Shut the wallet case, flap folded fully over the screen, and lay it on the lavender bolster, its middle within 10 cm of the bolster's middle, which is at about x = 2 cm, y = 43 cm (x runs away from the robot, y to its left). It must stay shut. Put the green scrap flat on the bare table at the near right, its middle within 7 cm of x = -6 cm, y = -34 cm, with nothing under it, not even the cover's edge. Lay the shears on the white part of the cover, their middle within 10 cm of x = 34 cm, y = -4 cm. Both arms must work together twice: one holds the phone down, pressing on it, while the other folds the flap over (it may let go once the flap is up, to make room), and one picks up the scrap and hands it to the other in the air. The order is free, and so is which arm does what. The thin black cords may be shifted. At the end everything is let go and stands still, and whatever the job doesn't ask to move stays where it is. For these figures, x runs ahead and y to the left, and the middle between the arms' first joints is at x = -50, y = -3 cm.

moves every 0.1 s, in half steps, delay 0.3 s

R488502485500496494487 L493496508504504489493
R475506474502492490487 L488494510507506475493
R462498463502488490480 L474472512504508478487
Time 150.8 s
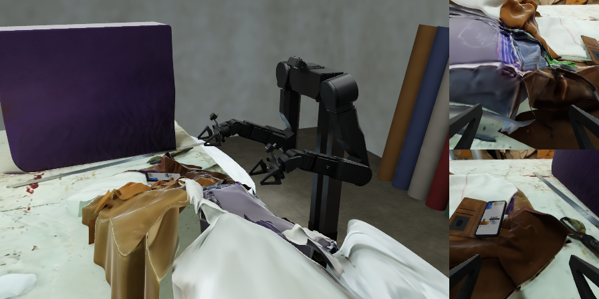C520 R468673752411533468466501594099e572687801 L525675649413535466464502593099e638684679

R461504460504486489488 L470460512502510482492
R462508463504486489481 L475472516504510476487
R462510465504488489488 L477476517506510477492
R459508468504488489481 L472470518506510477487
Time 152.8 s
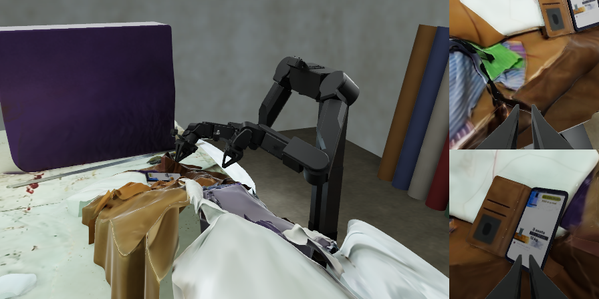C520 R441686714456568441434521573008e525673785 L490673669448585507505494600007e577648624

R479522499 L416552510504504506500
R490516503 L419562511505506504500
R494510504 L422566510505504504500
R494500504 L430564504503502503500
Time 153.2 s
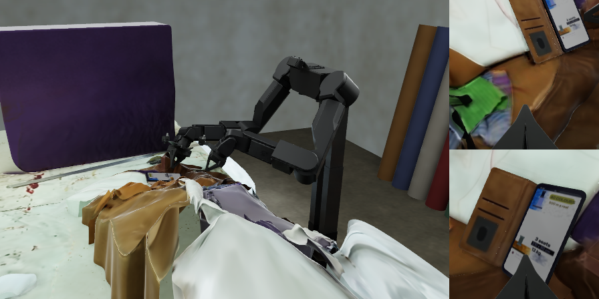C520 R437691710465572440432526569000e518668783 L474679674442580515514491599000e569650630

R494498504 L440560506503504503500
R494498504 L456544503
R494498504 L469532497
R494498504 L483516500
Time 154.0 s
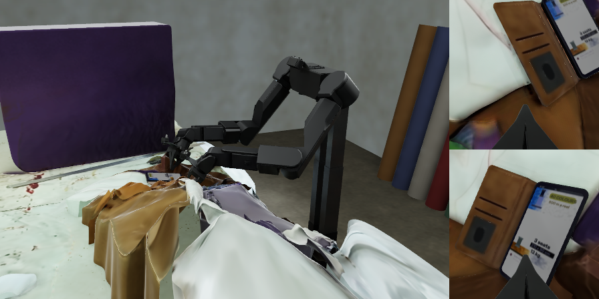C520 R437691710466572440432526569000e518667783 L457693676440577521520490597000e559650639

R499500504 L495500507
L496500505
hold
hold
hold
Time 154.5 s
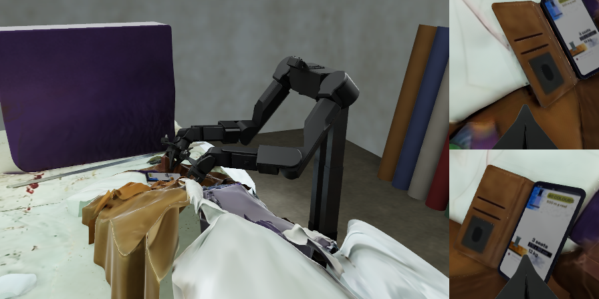C520 R436692711466572440432525569000e518667783 L456694677439577521520489597000e558650639

hold
Le490474488
Le479450475
L501498485492502499500e476432468
L504498476e478428466
L506504489e472424473
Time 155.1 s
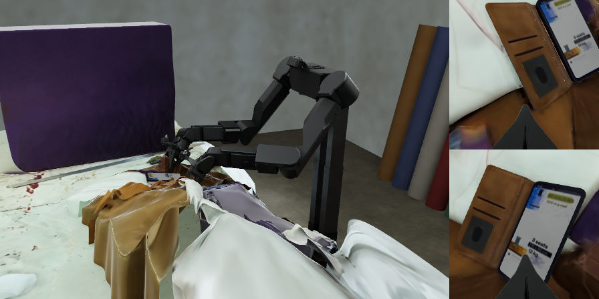C520 R436692711466572440432525569000e518667783 L456694681439576523521488597000e556646638

L505504504e466420483
L506500502e462414488
L503498486e465412491
L504504478
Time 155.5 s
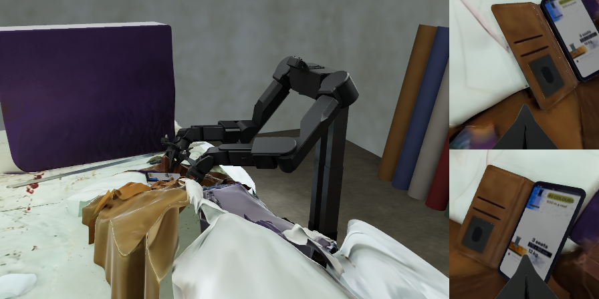C520 R436692711466572440432525569000e518667783 L456694679440577523521488597000e551635634

L504508482
L503508491
L504508495
L500500494
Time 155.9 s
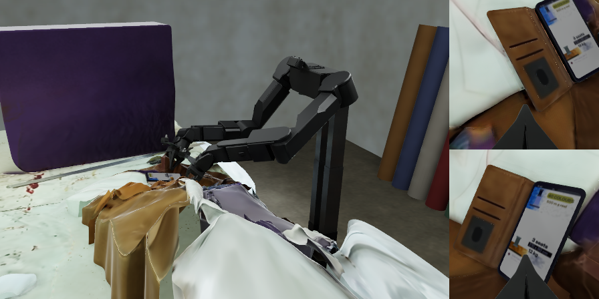C520 R436692711466572440432525569000e518667783 L455692678439576521522490597000e547626633

L498494495
hold
L501504503
L501504503
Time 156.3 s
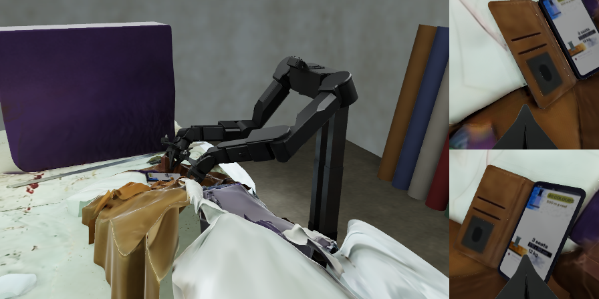C520 R436692711466572440432525569000e518667783 L456693677440577521520489597000e547625633

hold
hold
hold
R497510501
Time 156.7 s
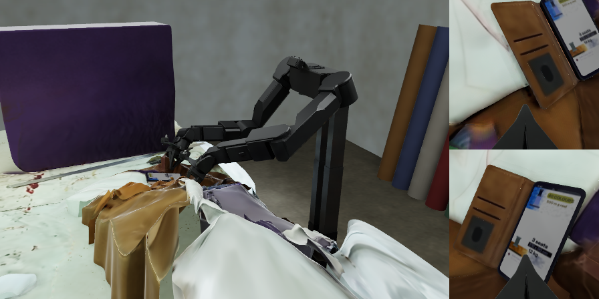C520 R436692711466572440432525569000e518667783 L456694677440577521520489597000e547624633

R494518500
R495528502
R494522504
R492520504
R490518505
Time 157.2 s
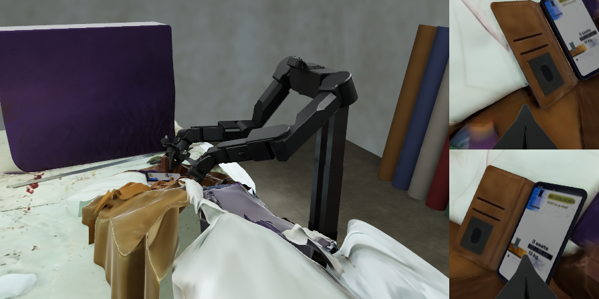C520 R436694710466571439432526569000e517667783 L456694677440577521520489597000e546624633

R490524505
R491524507
R493516506
R495510507
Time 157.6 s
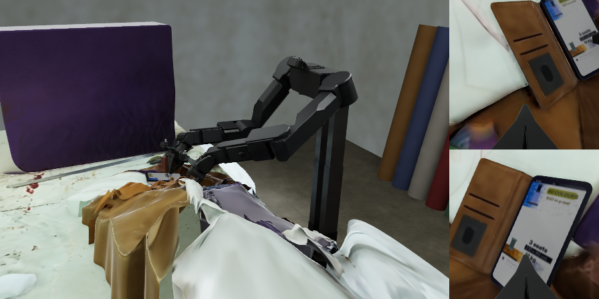C520 R435697710466571439432526569000e517666783 L456694677440577521520489597000e546624633

R497512508
R497514508
R497516508
R497518508
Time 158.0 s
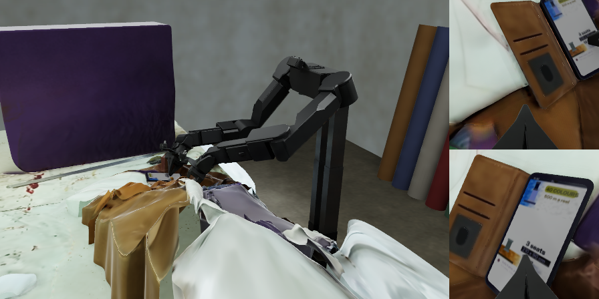C520 R434698710465571439432526569000e516666783 L456694677440577521520489597000e546624633

R500518506
R502520507
R502520507
R502522507
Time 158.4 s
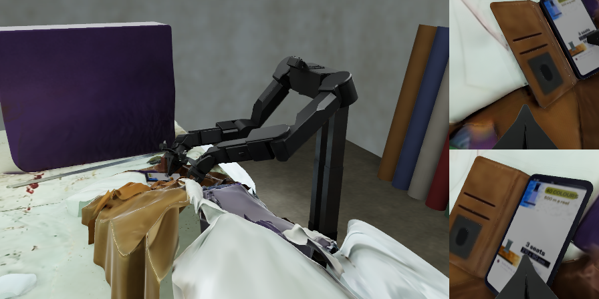C520 R434698710465571438432526568000e516665783 L456694677440577521520489597000e546624633

R504520508
R504520508505500498500
R503520510
R503520510 L496522494
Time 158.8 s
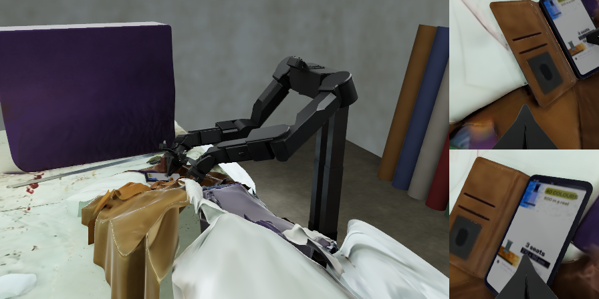C520 R433698710465570438431526568000e515665783 L456694677440577521520489597000e546624633

R503520510 L491544488
R503520510 L489554490
R503520510 L491552501
R503522510 L497540525
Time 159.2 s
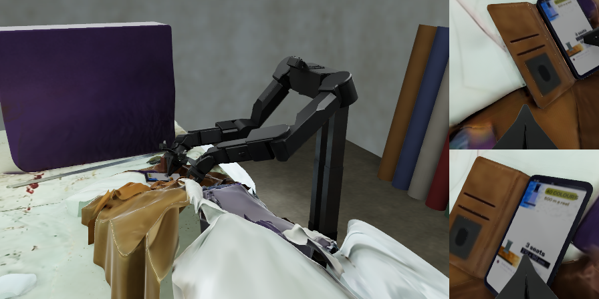C520 R433698710465570438431525568000e515665783 L454694677439576522522489597000e546625634

R503522510 L498526535
R503522510504502495500 L497504537
R503522510504502495500 L497494531
R503522510 L500474536
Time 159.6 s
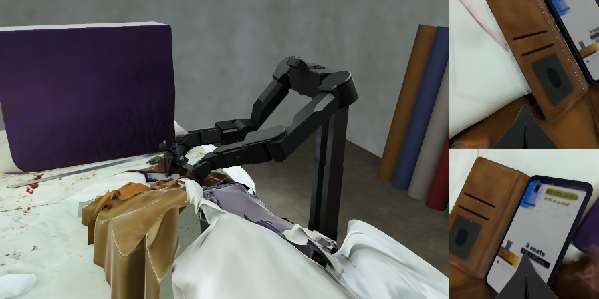C520 R433698710465570438431525568000e515665783 L452700679439576521520489597000e543627638

R503522510 L501458545
R504520508 L499444561503506503500
R505522508 L497432573505508504500
R504520508 L494438585505510504500
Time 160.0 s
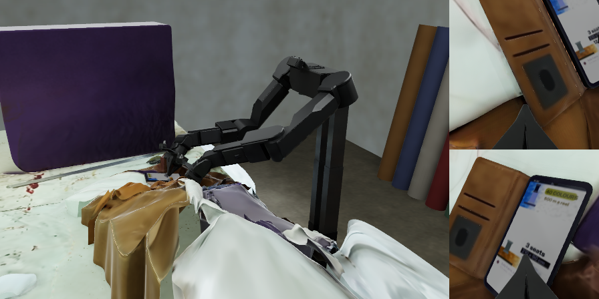C520 R433698710465570438431525568000e515665783 L453699681440578517516491598000e542626640

R504520508 L492444593505508504500
R505520508 L492464586506508502500
R505520508 L492480567506506502500
R504518508 L491490543
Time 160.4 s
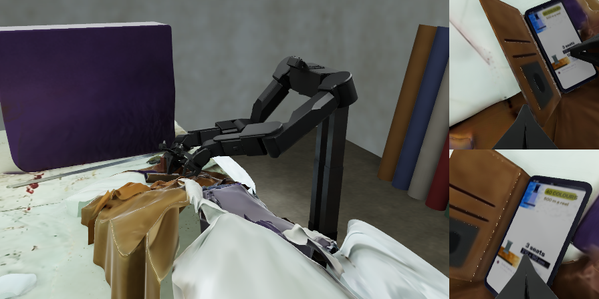C520 R433698710464570438431525568000e515665783 L451689690439578517517492598000e540623641

R505520508 L491492531
R504520508 L490492526
R504520508 L489494519
R505520508 L488494515
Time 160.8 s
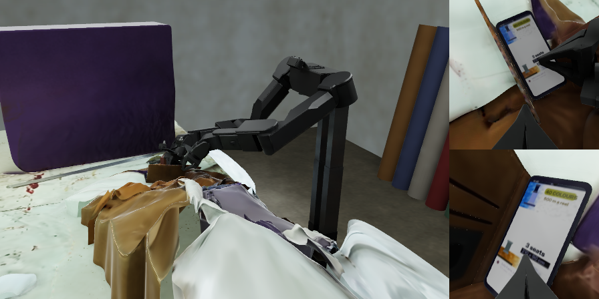C520 R433698710464570438431525568000e515665783 L450687700440577521521490597000e536623646

R505520508 L488494515
R505520508 L490492516
R504520508 L491492512
R504520508 L492492505
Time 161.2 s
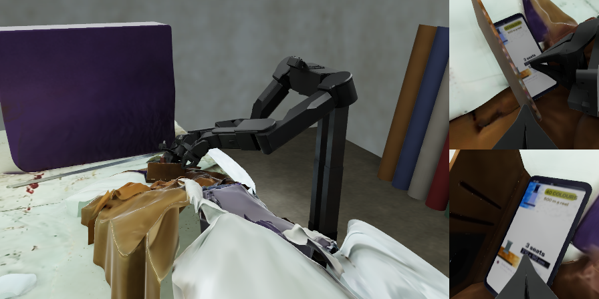C520 R433698710464570438431525568000e515665783 L449687703440577521521490597000e535623648

R505520508 L493494502
R505520508 L494494500
R505518508 L493492502
R506518507 L493492502
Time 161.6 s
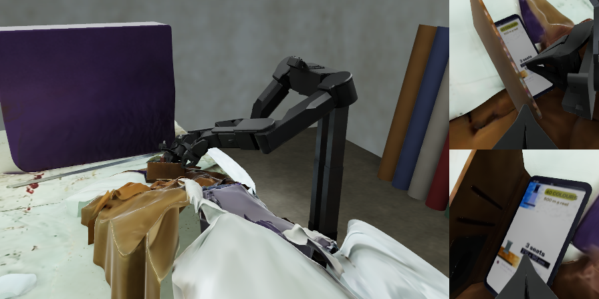C520 R433698710464570438431525568000e515665783 L449686704440577521521490597000e535623649

R505518508 L495496502
R505518508
R505518508
R505518508
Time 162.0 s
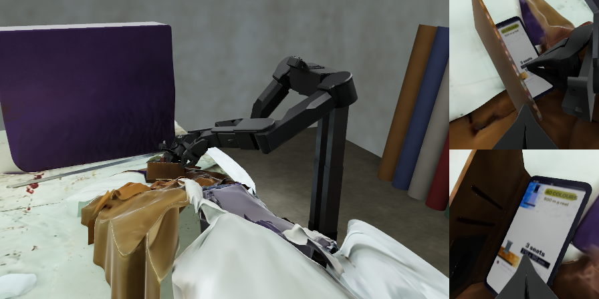C520 R433698710464570438431525568000e515665783 L449686704439577521520489597000e534623649

R506518507
R505518508
R508478524 L493504512
R510440542 L487508525
R512420562502504505514 L484518539500498500500
R507414575504508512510 L487526540498494499500
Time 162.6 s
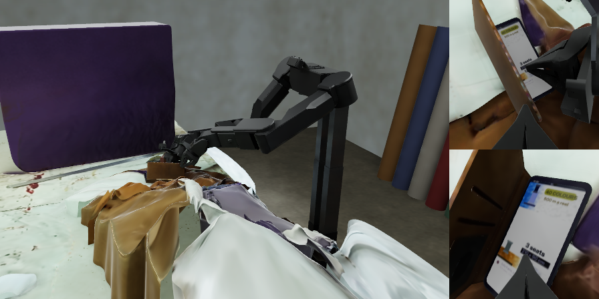C520 R434698711467573440432525569000e516665784 L448686704439577521520489597000e534623651

R520430586505512515525 L490532533499480497500
R529448596509514516517 L493538525499468497500
R534460606511512517527 L499546525499470497500
R529460608513512517519 L501546526499476496500
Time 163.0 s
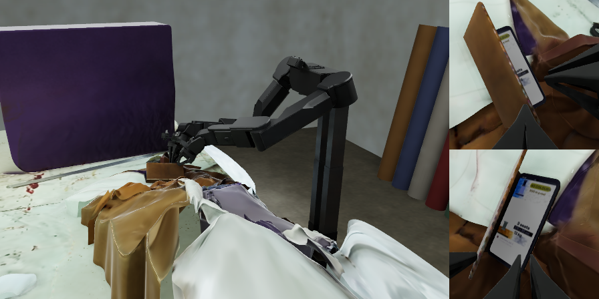C520 R437686724462575446434519573016e520668791 L443686711437576516513491599000e530625659

R522460610511510517528 L499542515501484498500
R517466606508508514519 L494542504501490498500
R508480612507504511511 L497548497499494496500
R503488610503500510500e524480596 L496550499
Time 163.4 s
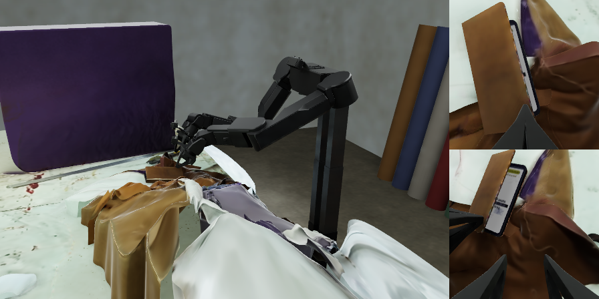C520 R442681744452576456438506578050e528672804 L441691716434575504496491600000e528629670

R493500617502498507500e520468601 L500534500
R486508620502494505500 L505522498
R480518618497494501500 L506514496
R477532626498494499500 L506512496
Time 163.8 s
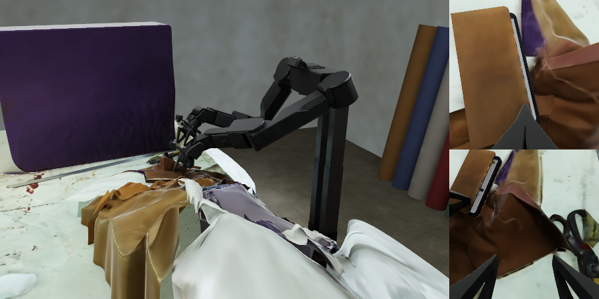C520 R443678764448574458437500577060e532669819 L439697716435576503494491599000e528631675

R480548618501496498500 L510490489
R481558604499500496500 L513468481
R488570568 L507456481501500503519
R493578549499504496500 L497458480501494504519
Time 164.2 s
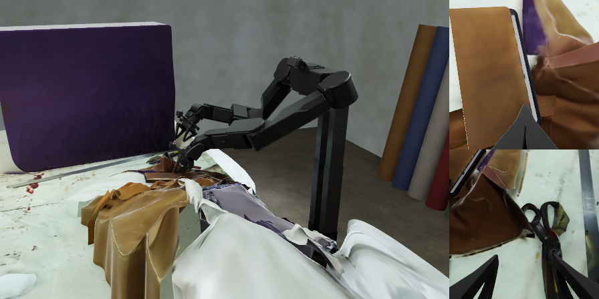C520 R438682785449572453431498572060e534662833 L440698715436577501492492599000e528631675

R498562529 L488460481501486503540
R503544520 L485468484501482503531
R505526510 L481478487499484502540
R504512506 L480484497499486502532
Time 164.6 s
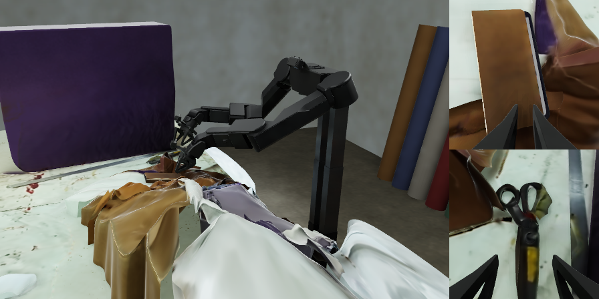C520 R435693795449571452431499573060e534659837 L441693711436577497486492599028e528630672

R505506504 L476494491499490502540
R503504503 L471502485500496500531
R503504503 L480504480500496500518
R503504503 L489496483497496501505
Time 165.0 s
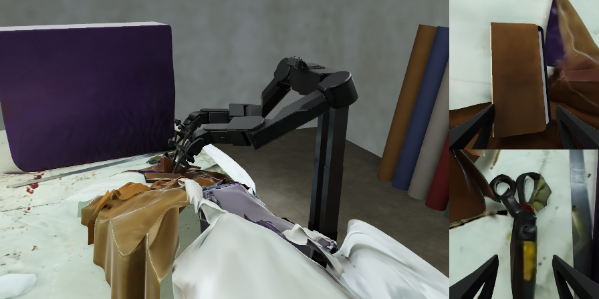C520 R435695795449572452432500573060e534659837 L438691710436577492478492597082e527629675

R503504503 L495492496
R504504501 L496490501
R504504501 L496490501
R502502501 L496490501
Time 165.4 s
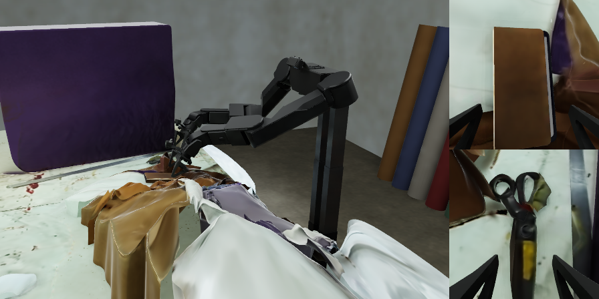C520 R435695796449572452431500573060e534659838 L436693708437577491477492597099e526628677

L496492501
L499496502
hold
hold
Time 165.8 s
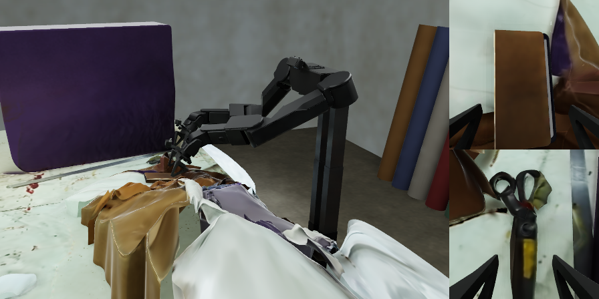C520 R436696796449572453431500573060e534659838 L436692708436576491476492597099e526628677

hold
R491512488498506499500 L499512502
R480526478496510501500 L499522502499498497500
R480536467493506502500 L506534502
R484538456494502500500 L506534500
R487522465 L507530494
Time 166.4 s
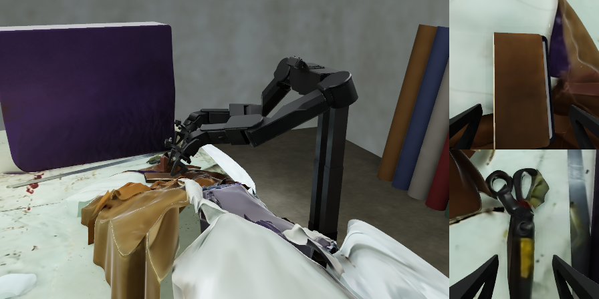C520 R434698798447572456434498575060e534659837 L435692708436576491477492597099e526628678

R486512474 L513534494
R485512477 L513532498
R486514474 L514530503
R489514471 L512528502
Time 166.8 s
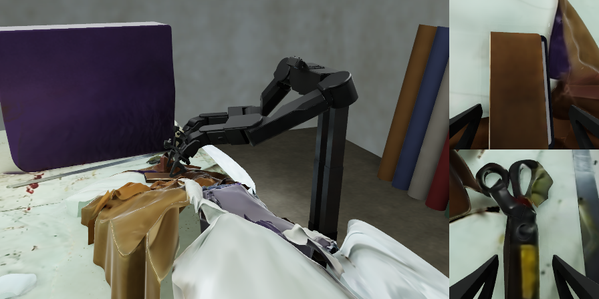C520 R433704795447572456435498576060e532660834 L434694708436576490476493597099e526628681

R493506474 L512528502
R494500476 L513530500
R493496478 L515532501
R493496478 L515530501
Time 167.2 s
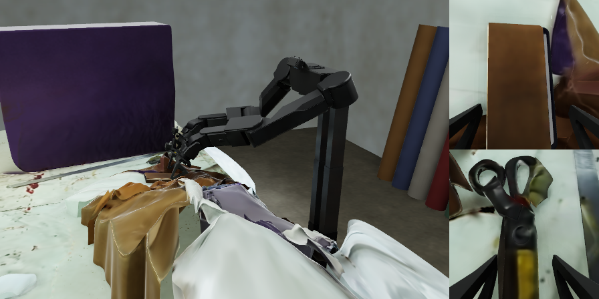C520 R431707794447572456435499576060e531660833 L435697709436576490476492597099e527630681

R494496476 L511524500
R494494476 L506516500
R496496482 L507516498
R497498490 L507514498
